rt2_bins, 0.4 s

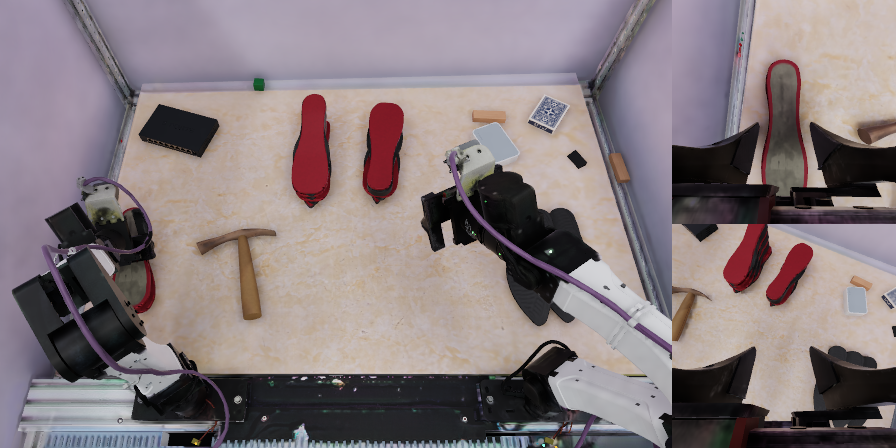R 279 -149 197, 77 37 -52, 43 -90 0, 87. L 299 475 37, 69 12 -71, 18 -98 1, 82. Camera -165 15 956, 49 3 -87, 1 -100 -3

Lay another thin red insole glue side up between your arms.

0 128 128 128 128 128 128 0 128 128 128 128 128 128 31
